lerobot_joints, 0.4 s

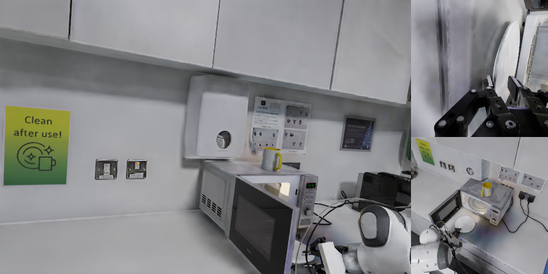R joints 16 -7 15 -160 -137 142 -110, 439 177 26, 87 0 -49, 49 2 87, 30. Camera -123 937 480, 87 -49 -9, -48 -87 11
{"j1.pos": 16.4, "j2.pos": -7.4, "j3.pos": 14.6, "j4.pos": -160.4, "j5.pos": -136.6, "j6.pos": 141.9, "j7.pos": -109.7, "grip.pos": 34}

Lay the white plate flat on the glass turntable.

{"j1.pos": 16.3, "j2.pos": -6.1, "j3.pos": 14.5, "j4.pos": -159.6, "j5.pos": -137.5, "j6.pos": 140.9, "j7.pos": -108.3, "grip.pos": 35}
